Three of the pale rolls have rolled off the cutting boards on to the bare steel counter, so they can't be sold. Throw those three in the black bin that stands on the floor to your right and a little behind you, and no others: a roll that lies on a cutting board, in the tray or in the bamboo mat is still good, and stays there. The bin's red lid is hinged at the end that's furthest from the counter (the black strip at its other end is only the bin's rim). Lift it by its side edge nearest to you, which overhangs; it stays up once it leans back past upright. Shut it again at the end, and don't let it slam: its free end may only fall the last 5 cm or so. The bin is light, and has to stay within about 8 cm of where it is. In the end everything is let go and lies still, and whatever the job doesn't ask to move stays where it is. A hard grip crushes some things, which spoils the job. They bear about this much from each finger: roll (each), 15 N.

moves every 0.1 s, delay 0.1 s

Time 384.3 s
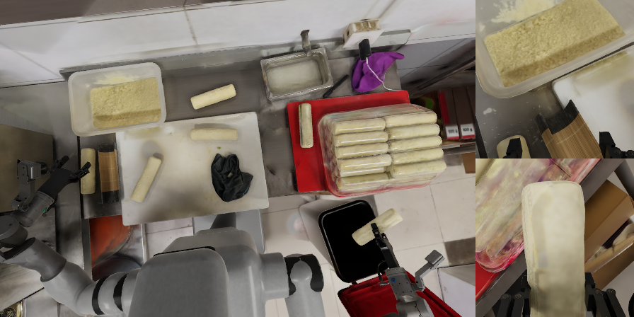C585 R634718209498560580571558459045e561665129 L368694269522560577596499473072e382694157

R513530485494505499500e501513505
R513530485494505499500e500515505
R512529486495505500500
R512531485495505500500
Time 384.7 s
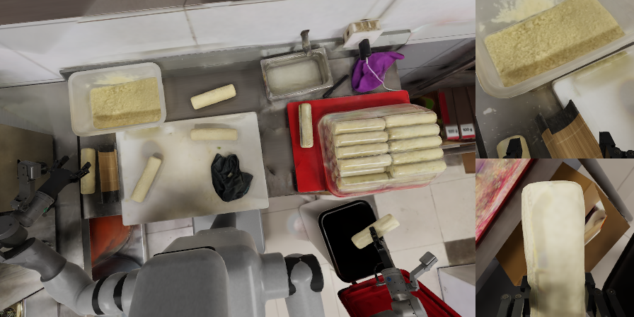C585 R639730202505567574568553449045e562669131 L368694269522560577596499473072e382694157

R512531487494505499500
R511532487494505499500
R510531489495504499500
R510533489494504500500
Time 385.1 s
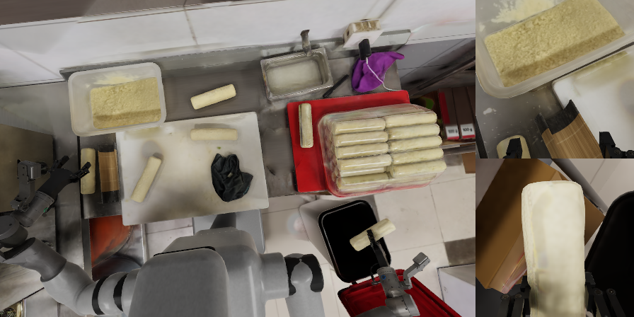C585 R644743196511573568564547440045e563673133 L368694269522560577596499473072e382694157

R510533489494505500500
R510533490494505499500
R510533490494505499500
R509533491494504500500
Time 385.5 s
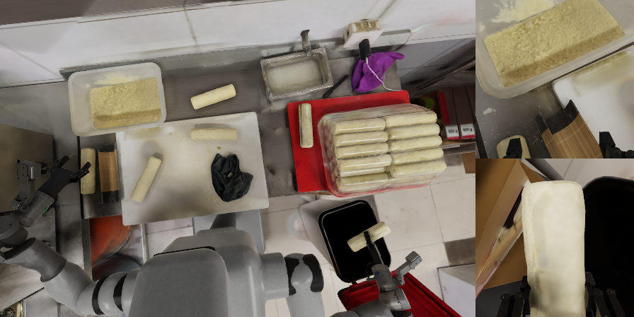C585 R648757191516579560560540431045e564678136 L368694269522560577596499473072e382694157

R509533491494504500500
R509534491494505499500
R509534492494505499500
R508534492494504499500
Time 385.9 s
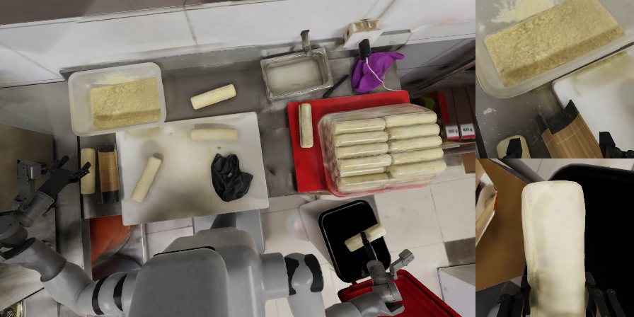C585 R651771187521584551555533423045e566683140 L368694269522560577596499473072e382694157

R509533492494504499500
R507530493495504500500
R507525495496504500500
R506520496496503499500e503512512
